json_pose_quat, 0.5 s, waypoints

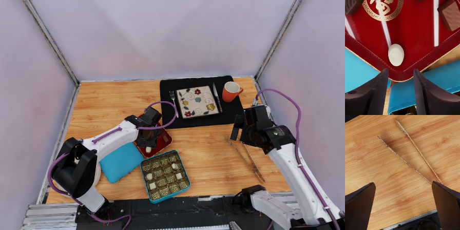R 229 -304 184, 55 -23 -80, -35 -94 3, 84. L 271 108 59, 31 -7 -95, -17 -98 1, 37. Camera -99 23 874, 55 -3 -83, -5 -100 1
{"right": {"position": [0.229, -0.304, 0.184], "rotation": [0.071, 0.934, -0.165, 0.308], "gripper": 0.084}, "left": {"position": [0.271, 0.108, 0.059], "rotation": [0.021, 0.984, -0.084, 0.159], "gripper": 0.037}}

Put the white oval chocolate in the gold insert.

{"left": {"position": [0.272, 0.114, 0.052], "rotation": [0.007, 0.984, -0.064, 0.166], "gripper": 0.036}}
